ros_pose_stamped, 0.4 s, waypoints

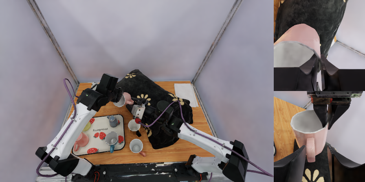R 294 45 334, 47 88 0, 60 -32 73, 38. L 352 107 341, 71 -10 -70, 65 -28 70, 6. Camera -66 33 891, 62 -3 -79, -4 -100 1
right_pose: {position: {x: 0.2944, y: 0.0450, z: 0.3336}, orientation: {x: -0.413, y: -0.575, z: -0.700, w: 0.091}}
right_gripper: {position: 0.0378}
left_pose: {position: {x: 0.3518, y: 0.1068, z: 0.3408}, orientation: {x: 0.749, y: 0.537, z: 0.283, w: 0.267}}
left_gripper: {position: 0.0062}

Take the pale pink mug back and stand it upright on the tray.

right_pose: {position: {x: 0.2924, y: 0.0448, z: 0.3247}, orientation: {x: -0.424, y: -0.581, z: -0.687, w: 0.100}}
right_gripper: {position: 0.0400}
left_pose: {position: {x: 0.3528, y: 0.1070, z: 0.3467}, orientation: {x: 0.744, y: 0.536, z: 0.288, w: 0.277}}
left_gripper: {position: 0.0000}
